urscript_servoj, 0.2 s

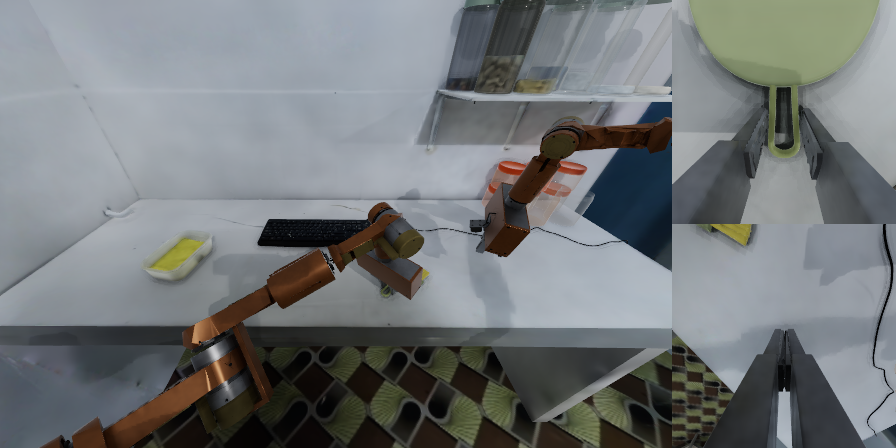R joints 71 47 -38 -81 107 69 -18, 811 -379 115, 19 1 -98, 89 -42 17, 0. L joints -25 113 -46 -44 -32 93 -21, 768 -143 15, 21 -22 -95, -72 -70 0, 21. Base. Camera 366 2 506, 82 -1 -58, -1 -100 0
servoj([1.2387, 0.8142, -0.6654, -1.4081, 1.8695, 1.2091, -0.3084]) # right
rq_move(255) # right
servoj([-0.4312, 1.9671, -0.8109, -0.7706, -0.5635, 1.6179, -0.3691]) # left
rq_move(191) # left
set_base([0.000, 0.000, 0.0000])

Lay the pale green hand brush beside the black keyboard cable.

servoj([-0.4375, 1.9442, -0.7720, -0.7810, -0.6109, 1.6029, -0.3798]) # left
rq_move(146) # left
set_base([0.000, 0.000, 0.0006])
